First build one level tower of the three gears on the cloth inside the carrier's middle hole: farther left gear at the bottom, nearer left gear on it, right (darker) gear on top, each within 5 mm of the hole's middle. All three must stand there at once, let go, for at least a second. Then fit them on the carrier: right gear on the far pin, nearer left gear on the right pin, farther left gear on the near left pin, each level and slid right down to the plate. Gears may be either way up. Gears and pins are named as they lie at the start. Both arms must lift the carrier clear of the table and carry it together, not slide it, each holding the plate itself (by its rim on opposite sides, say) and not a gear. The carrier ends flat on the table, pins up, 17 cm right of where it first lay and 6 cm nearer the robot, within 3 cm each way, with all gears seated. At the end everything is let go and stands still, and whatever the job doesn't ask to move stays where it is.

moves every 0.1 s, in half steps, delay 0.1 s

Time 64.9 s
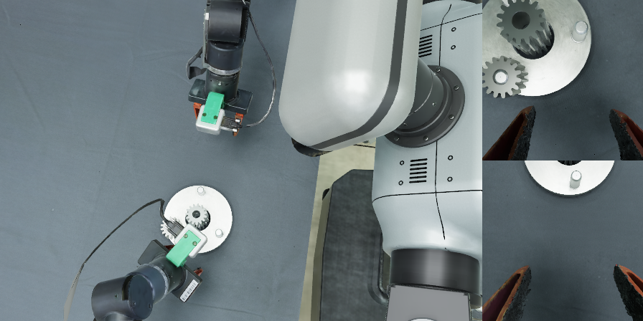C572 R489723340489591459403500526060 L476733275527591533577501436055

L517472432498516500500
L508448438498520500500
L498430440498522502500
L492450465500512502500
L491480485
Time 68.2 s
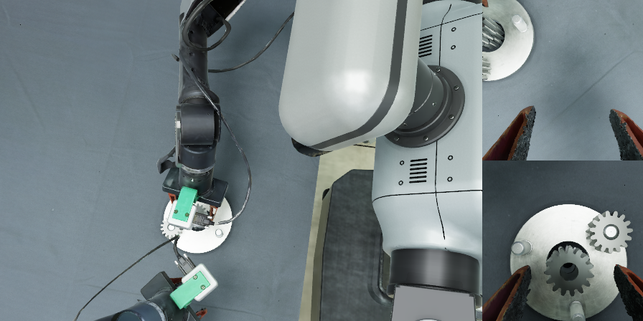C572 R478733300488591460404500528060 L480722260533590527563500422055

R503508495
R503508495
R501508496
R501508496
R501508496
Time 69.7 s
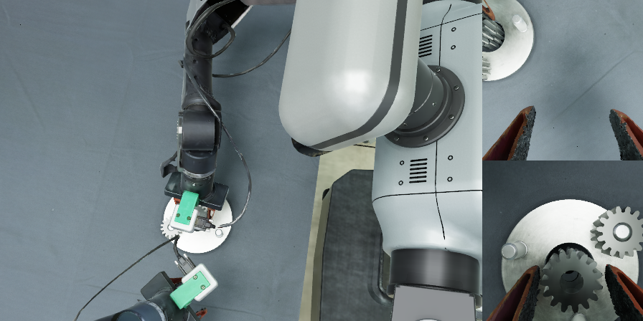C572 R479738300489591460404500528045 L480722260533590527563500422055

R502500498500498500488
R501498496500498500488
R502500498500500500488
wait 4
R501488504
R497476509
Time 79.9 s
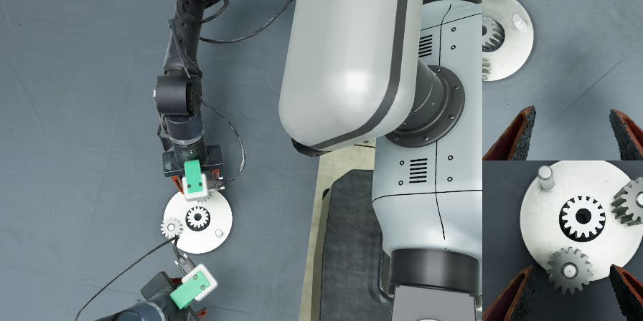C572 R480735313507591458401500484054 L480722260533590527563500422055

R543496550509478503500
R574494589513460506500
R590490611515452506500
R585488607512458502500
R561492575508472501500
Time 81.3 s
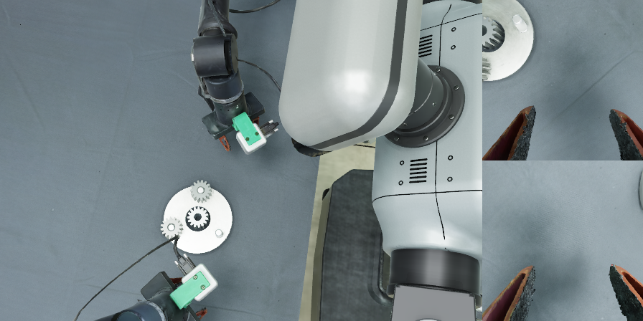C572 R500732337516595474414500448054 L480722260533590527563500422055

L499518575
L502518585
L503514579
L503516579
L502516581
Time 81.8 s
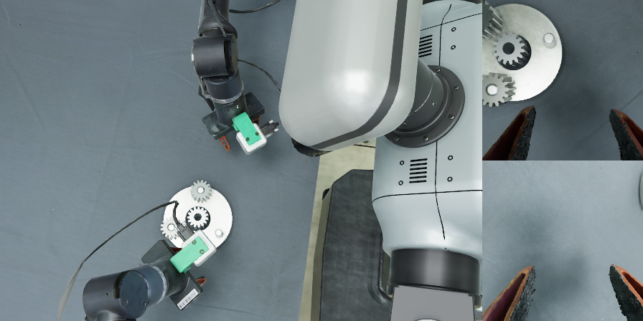C572 R500732337516595474414500448054 L479726275533591526565499424055

L503516581
L503516579
L504516570
L504512560
L504510550
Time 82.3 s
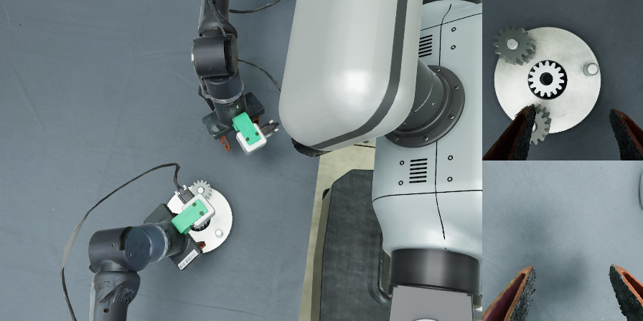C572 R500732337516595474414500448054 L478730290533591526564499423055

L504506534
L504512524
L503518518
L503520518
L505516515
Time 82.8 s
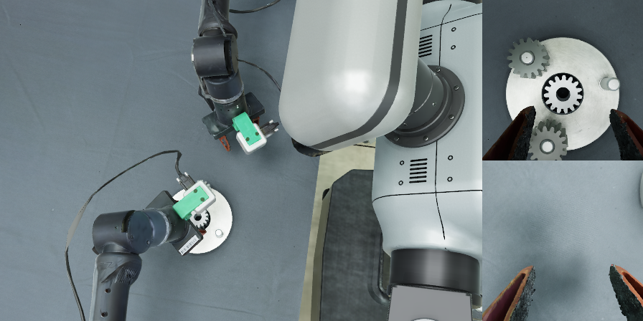C572 R500732337516595474414500448054 L478732295533591526564499423055

L505512515
L504510513
L502510514
L502510512
L502512512
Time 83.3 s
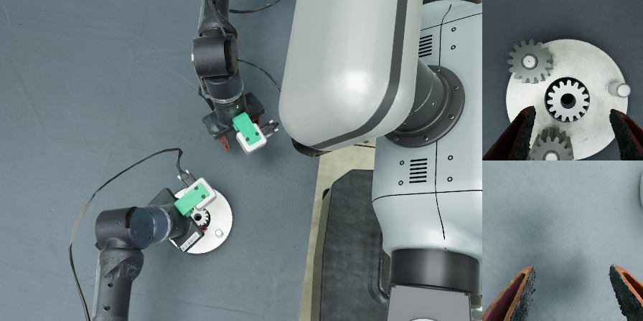C572 R500732337516595474414500448054 L478735297533591526564499423055

L504508510
L504504510
L503502508
L501500508
L501500506
L501500506
L501502504
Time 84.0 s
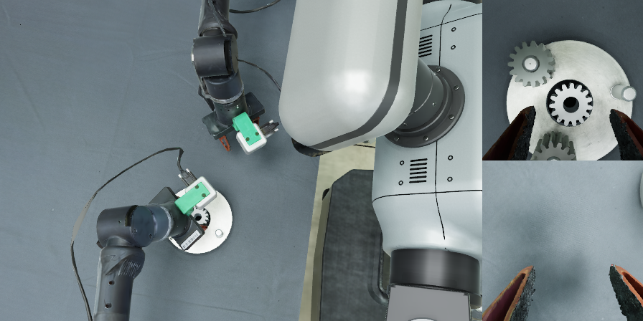C572 R500732337516595474414500448054 L478736298533591526564499423055

L501502504
hold
hold
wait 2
L502514500
L504526501
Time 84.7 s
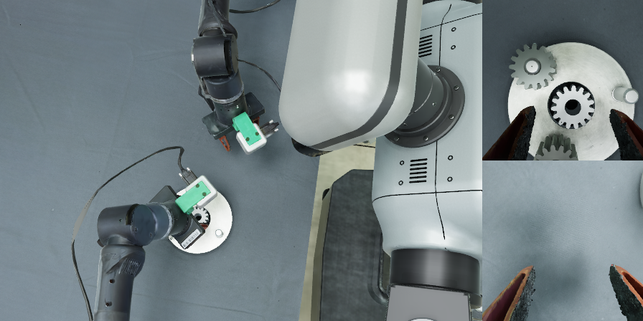C572 R500732337516595474414500448054 L478737299533591527564499423055

L508522501
L509518503
L504518501
L504518501
L504516501
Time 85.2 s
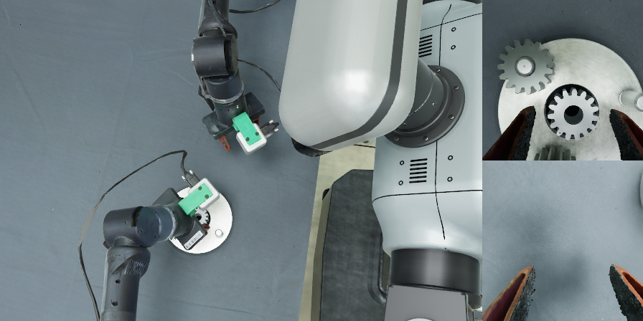C572 R500732337516595474414500448054 L479741299533591527564499423055

L502512502
L502510502
L502510502
L502508502
L502506502
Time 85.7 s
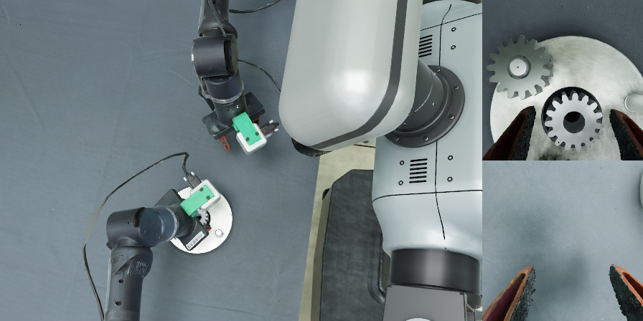C572 R500732337516595474414500448054 L479744299533591527564499423055

L500506500
L500504500500500500476
L500502500500500500476
L500500500500500500487
L502500500500500500489
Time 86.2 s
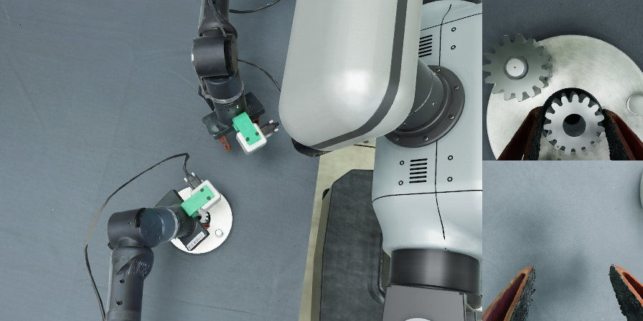C572 R500732337516595474414500448054 L480745299533590527564499423042

L500500500500500500489
L500500500500500500489
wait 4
L500486498
L500474498
L501466496500496500490
L497462496500492502490
L497468494500480502490
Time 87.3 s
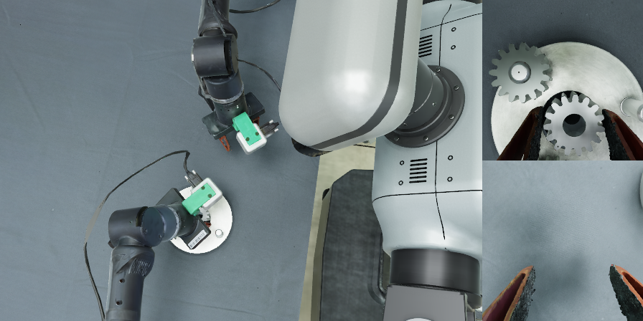C572 R500732337516595474414500448054 L480742300533590527565499424042

L495474495500470502490
L495476493500466502490
L497476492502466502490
L499478494502466502490
L501480492500466502490
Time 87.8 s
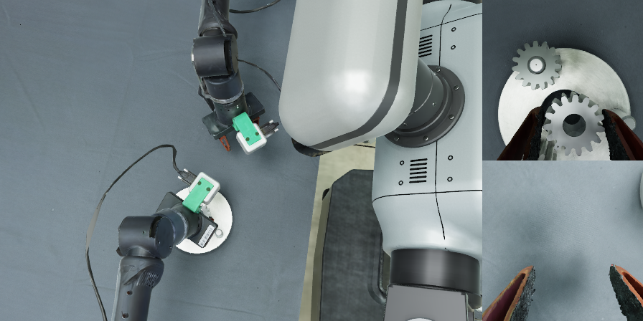C572 R500732337516595474414500448054 L481737299524591535584498446042

L503480491500466502490
L507480493502466500490
L509484490502466500490
L510488486500466500490
L511492484500468500490
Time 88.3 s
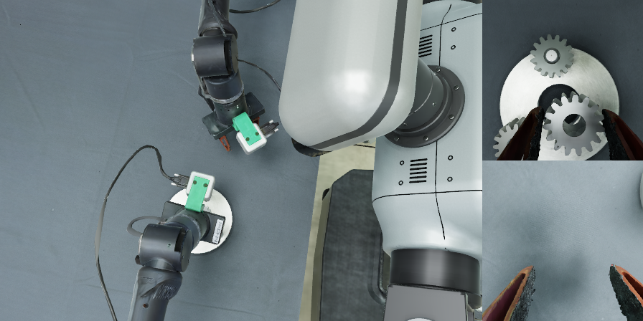C572 R500732337516595474414500448054 L482734298511591540597499477042

L514494485500468502490
L514496485500466500490
L518498485500466500490
L516498485500466500490
L518498487500468500490
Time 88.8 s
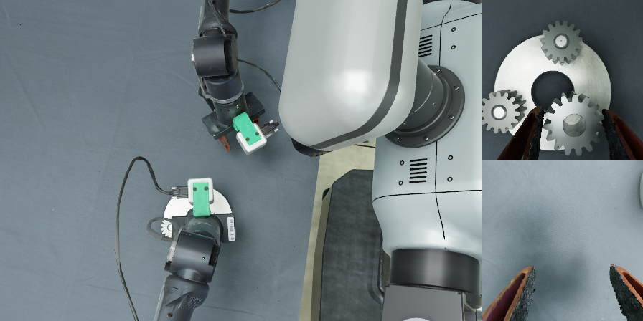C572 R500732337516595474414500448054 L484733295497591541600499510042

L520498484500480500490
L522498484500492500490
L518498485500494500490
L510498488
L507502491
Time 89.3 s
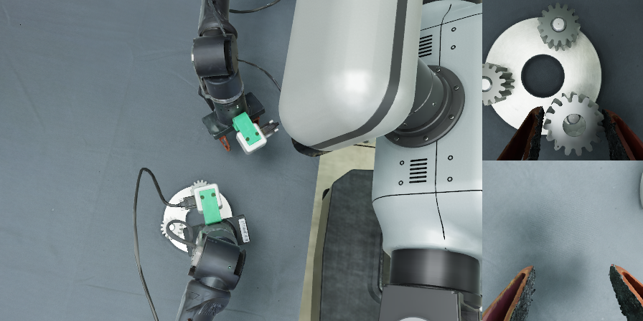C572 R500732337516595474414500448054 L488733293491591540597499524042

L503504491
L503506491
L503506493
L503506493
L501506496
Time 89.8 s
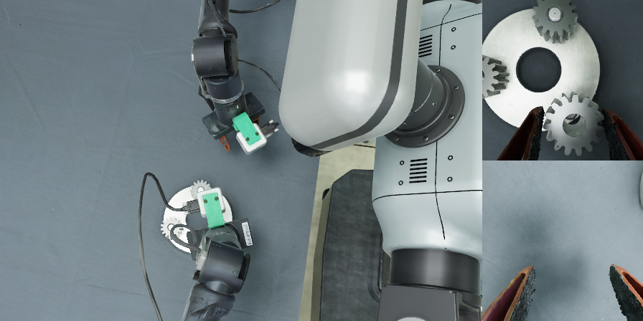C572 R500732337516595474414500448054 L490735291491591540597499524042

hold
hold
L498498498
L496498499
L496498499
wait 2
L496500501
L496504503
L498504502
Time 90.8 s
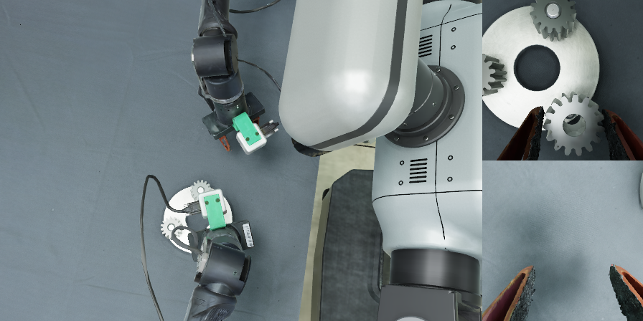C572 R500732337516595474414500448054 L490736291491591540597499524042

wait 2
L504500501
L502500502
hold
L502504502
L505506503
L503506504
L503506504
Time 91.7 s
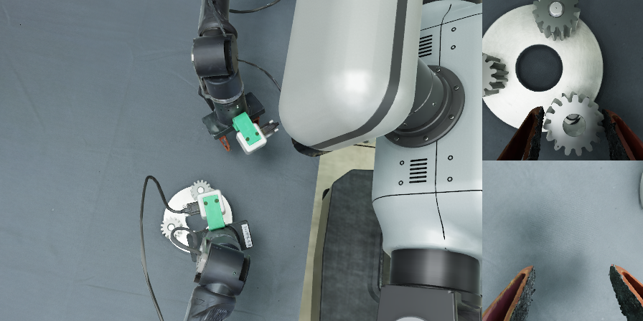C572 R500732337516595474414500448054 L490737291491591540597499524042

L501504504
L501502504
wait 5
L502506500
L500512500
L500518500
L500518500
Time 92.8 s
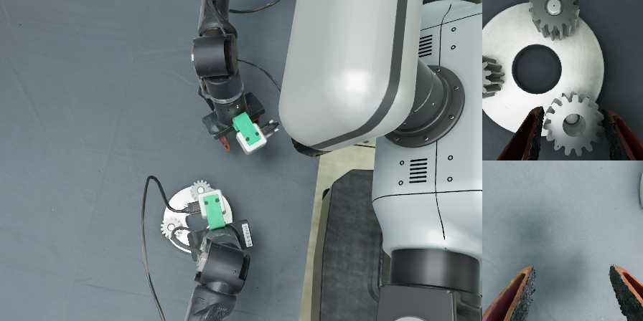C572 R500732337516595474414500448054 L489738292491591540597499524042

L500516500
L500508500
L500506500
L500508500
L498510502
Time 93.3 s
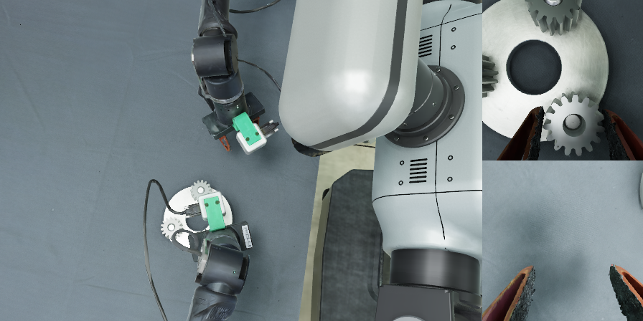C572 R500732337516595474414500448054 L490742291491591540597499524042

L498510502
L500510502
L500506500
hold
hold
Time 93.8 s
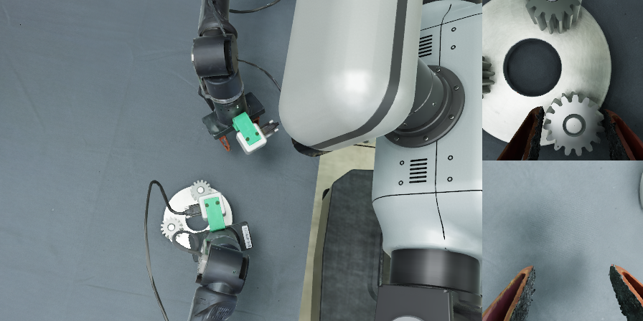C572 R500732337516595474414500448054 L489743292491591540597499524042

hold
hold
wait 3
L500502498500500500514
L500502498500500500514
L500502498498500500510
